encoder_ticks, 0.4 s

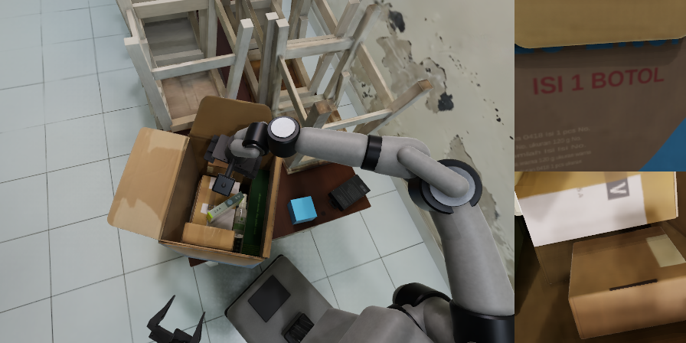R joints -103 31 -90 -74 22 0 -66, 561 -89 408, 14 11 -98, 86 47 18, 89. L joints 41 37 38 -127 49 0 -84, 372 226 266, 35 -93 10, -93 -36 0, 89. Torso joints 699. Base. Camera 346 99 1068, 22 -32 -92, -68 -72 9
873,2406,1020,1208,2303,2049,1296,89,2513,2471,2482,606,2610,2048,1094,89,699,0,0,2048

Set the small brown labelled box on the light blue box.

895,2371,1060,1272,2176,1957,1252,90,2513,2471,2482,606,2610,2048,1094,89,699,0,0,2048
